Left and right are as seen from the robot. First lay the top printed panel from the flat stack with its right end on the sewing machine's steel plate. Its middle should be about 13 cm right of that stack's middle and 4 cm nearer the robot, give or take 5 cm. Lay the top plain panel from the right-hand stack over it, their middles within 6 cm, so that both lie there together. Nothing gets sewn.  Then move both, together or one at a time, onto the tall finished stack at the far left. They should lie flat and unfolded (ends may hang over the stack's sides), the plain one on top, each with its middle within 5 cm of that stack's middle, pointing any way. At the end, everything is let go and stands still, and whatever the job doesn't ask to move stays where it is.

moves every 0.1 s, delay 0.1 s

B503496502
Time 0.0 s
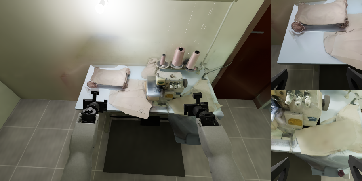C553 R590684360509563578599485501089e581651210 L441678366494560580599513498089e449651214 E500553

R504500500 L501503499 B505492501
R504500500 L501503499 B508488501
R503500500 L501502500 B510485500
R503500500 L502501500 B511484500
R503500500 L501501500 B511484500
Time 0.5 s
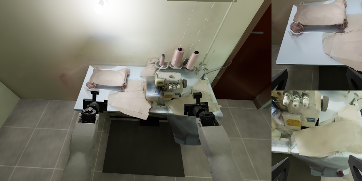C553 R593688361508563578599485502089e586655211 L445682365493560580599513499089e454655213 E500553

B511483500
B511484500
B511483500
B511484500
B511484500
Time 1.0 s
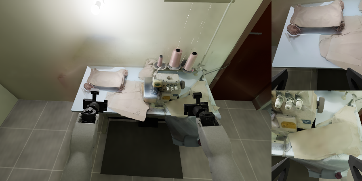C554 R593685359508563578599485502089e585652209 L444679363493560580599513499089e453652211 E500553

B511484500
B511484500
B511483500
B511483500
B511483500
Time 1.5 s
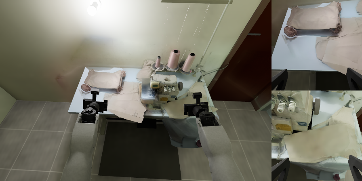C554 R594687356508563578599485501089e586654206 L446681362493560580599513498089e453654209 E500553

B511484500
B511484500
B510484500
B510484500
B510484500
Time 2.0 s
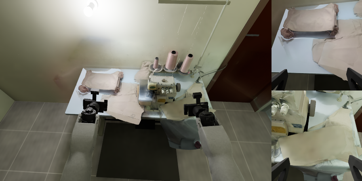C554 R587687361507563578599485503089e581654211 L438680364492560580599513500089e448654212 E500553

B511484500
B511484500
B511484500
B511483500
B511483500
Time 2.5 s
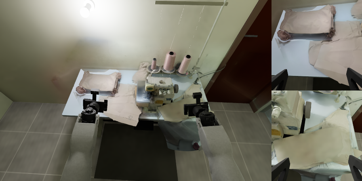C553 R589684359508563578599485501089e581651209 L440678364493560580599513498089e448651212 E500553

B511483500
B511484500
B511484500
B511484500
B511484500
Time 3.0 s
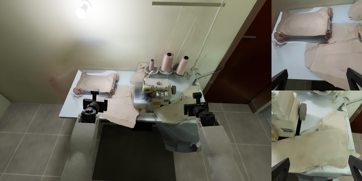C554 R591682357508563578599485502089e584649206 L442676361493560580599513499089e451649209 E500553

B511484500
B511484500
B511484500
B511484500
B511484500
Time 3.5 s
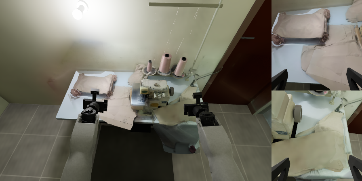C553 R590683358510563577599485500089e580650208 L442677366495560580599513497089e447650214 E500553

B511483500
B511483500
B511483500
B511484500
B511484500
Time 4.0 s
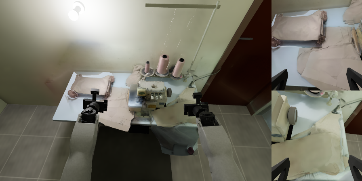C553 R594686356508563578599485502089e586653206 L445680360493560580599513499089e454653208 E500553

B510484500
B510484500
B510484500
B511484500
B511484500
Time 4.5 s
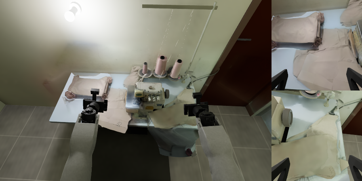C554 R587685360508563578599485501089e579652209 L438679365493560580599513499089e446652212 E500553

B511484500
B511483500
B511483500
B511483500
B511484500
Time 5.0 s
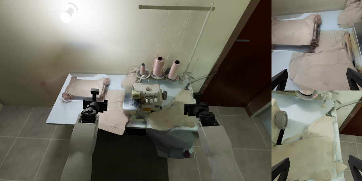C553 R587683362509563577599485500089e577650212 L438677368494560580599513498089e445650216 E500553

B511484500
B511484500
B511484500
B511484500
B511484500
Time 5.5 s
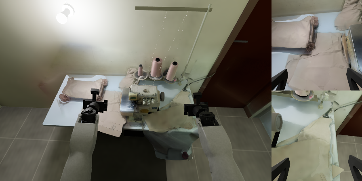C553 R593684361509563578599485501089e585651210 L444678366493560580599513498089e452651214 E500553

B511484500
B511483500
B511483500
B511483500
B511484500
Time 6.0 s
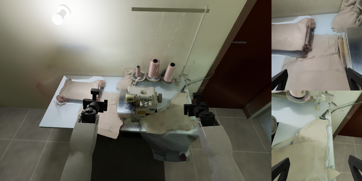C553 R588680362508563578599485502089e580647212 L439673367493560580599513499089e448647215 E500553

B511484500
B511484500
B511484500
B511484500
B511484500
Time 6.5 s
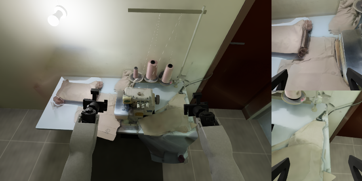C554 R591680357508563578599485502089e584647207 L442674362493560580599513499089e451647209 E500553

B510484500
B510484500
B510483500
B508488500
B506492500
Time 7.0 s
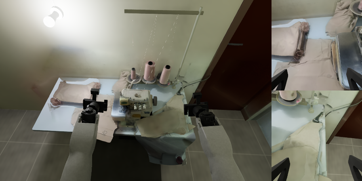C554 R590686357509563578599485501089e581653206 L441680362494560580599513498089e449653210 E500553

B503496500
hold
hold
hold
L502506496499501499460
L505512492499501499460
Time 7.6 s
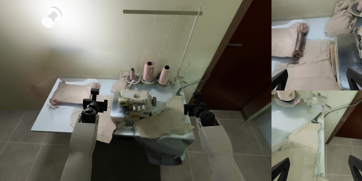C553 R582682363508563578599485502089e574649212 L433676367493560580599513499082e442649214 E500553

L509521485498502498471
L513531479496503497492
L513532478496503497500
L512530479496503497500
L513529480497503497500
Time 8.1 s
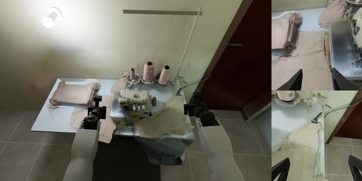C553 R582682363508563578599485502089e574649212 L437687360498563577599510495045e442649209 E500553

L514531479497503497500
L510523484497502497500
L510523484497502497500
L512525483497503497500
L515529480497503497500
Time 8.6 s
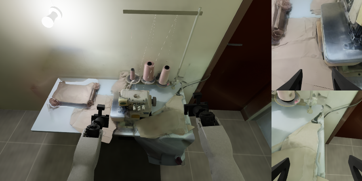C553 R582682363508563578599485502089e574649212 L442699352504567574599505490045e442649203 E500553

L510523484497502498500
L509526485497502498500
L511528487498502497500
L512527488498502497500
L510529493
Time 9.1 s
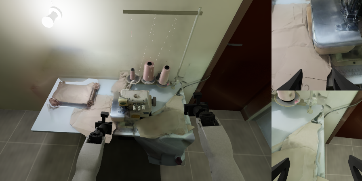C553 R582682363508563578599485502089e574649212 L447712345509569571599501486045e443649201 E500553

L509528498
L507525500
L507517503
L504513505
L503511505
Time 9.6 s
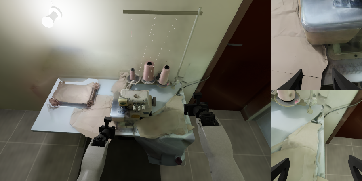C553 R582682363508563578599485502089e574649212 L450725344511570570599499485045e445649203 E500553

L503510503
L503508502
L504506501
L503506502
L503506502
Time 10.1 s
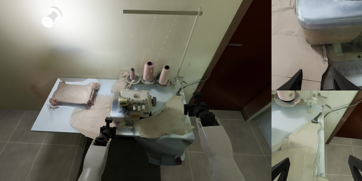C553 R582682363508563578599485502089e574649212 L451729345511570570599499485045e446649205 E500553

L503507502
L503504502
L502502502
L501500501
hold
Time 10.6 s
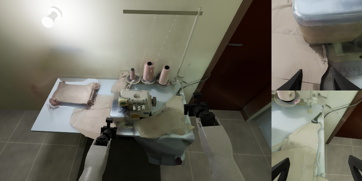C553 R582682363508563578599485502089e574649212 L451731345511570570599499485045e446650207 E500553

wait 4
L501503499
L501505499
L500506498
L500506499
L500507500
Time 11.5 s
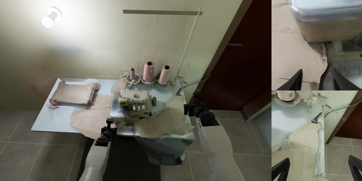C553 R582682363508563578599485502089e574649212 L451733345511570570599499485045e447650207 E500553

L500506499
L501506499
L500507499500501500500
L500507499
L499507499
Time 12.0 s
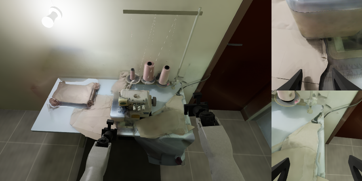C553 R582682363508563578599485502089e574649212 L452736344511570570599499485045e447650208 E500553

L500507499
L500506499
L500506499
L500508498
L500508497
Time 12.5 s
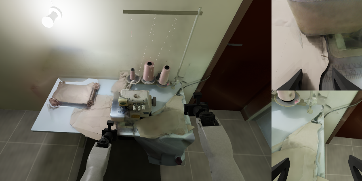C553 R582682363508563578599485502089e574649212 L452739344511569571599500485045e447650209 E500553

L500509496
L500500500500500500500
L500500500
hold
L500502499
L500502499500500500460
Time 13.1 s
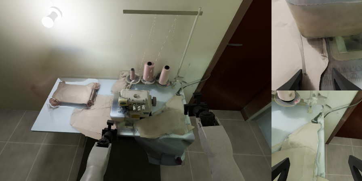C553 R582682363508563578599485502089e574649212 L452739345512568572599500484045e447650210 E500553

L500502499500500500460
L500503498499500500471
L500502499499500500491
L500501499500500500492
L500501499500500500492
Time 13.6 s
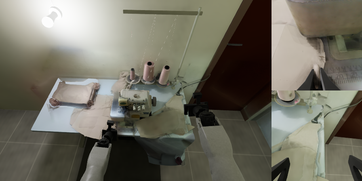C553 R582682363508563578599485502089e574649212 L452739345512569572599500484009e447650210 E500553

hold
L500501501
L500502503
L501503503
L500500500
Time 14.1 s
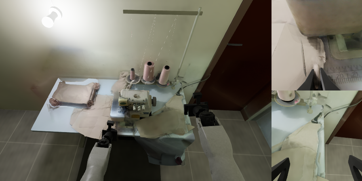C553 R582682363508563578599485502089e574649212 L452740345512568572599500484009e447650210 E500553

L500500500
hold
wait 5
L495494502500499500492
L491489504500498500492
L482476509500495500492
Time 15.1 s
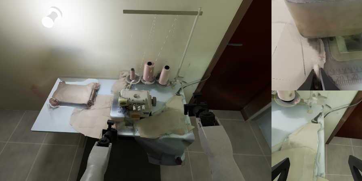C553 R582682363508563578599485502089e574649212 L452739346511569571599500485009e447650211 E500553

L473465513501493500492
L467456517501491500492
L466455517500491500492
L472453518501491500492
L480452518501492499492
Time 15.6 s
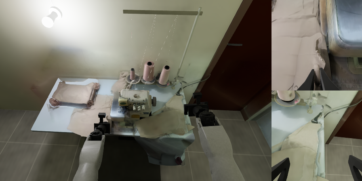C553 R582682363508563578599485502089e574649212 L438722351501571571600500498009e447650210 E500553

L497451519501491499492
L511449521502491499492
L526448521502491498492
L530449520502491498492
L530465517502493498492e528499513
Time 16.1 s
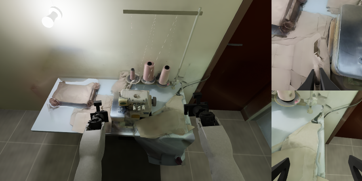C553 R582682363508563578599485502089e574649212 L437699359489571570599500515009e455650213 E500553

L530481513502494499492e520498510
L526506505500497499492
L524523499
L522529496
L521528497e496500499
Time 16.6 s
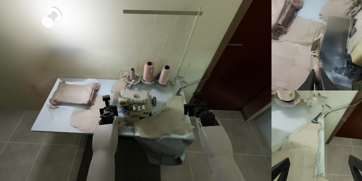C553 R582682363508563578599485502089e574649212 L450696364485570570598499522009e464649217 E500553

L519526498e491501501
L513524499
L503517501
L504513502
L504510502e490501504
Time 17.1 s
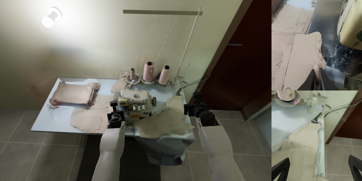C553 R582682363508563578599485502089e574649212 L459708362486571569598499521009e464649217 E500553

L505509501e487501503
L502508502
L495506502
L498506502
L500503502
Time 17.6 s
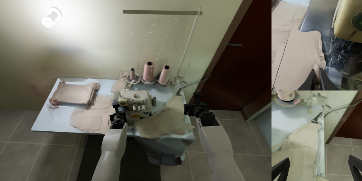C553 R582682363508563578599485502089e574649212 L461713362486571569598499521009e461650219 E500553

L500504501e489501503
L499505502e487501503
L496504502
L494501502
L498499502
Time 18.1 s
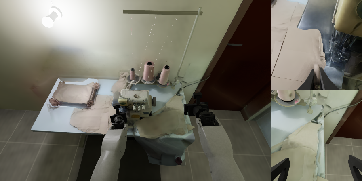C553 R582682363508563578599485502089e574649212 L462715362486571569598499521009e458650220 E500553

L498499501
hold
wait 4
R500500500500500500480 L500500500500500500528
R500500500500500500480 L500500500500500500528
R500500500500500500491 L500500500500500500522
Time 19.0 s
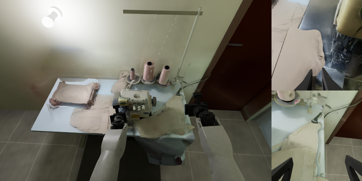C553 R582682363508563578599485502073e574649212 L461715363486570570598499521023e458650220 E500553

hold
hold
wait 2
R500503500 L500495496
R500506501 L500490492
R500515504499498502500 L506485482
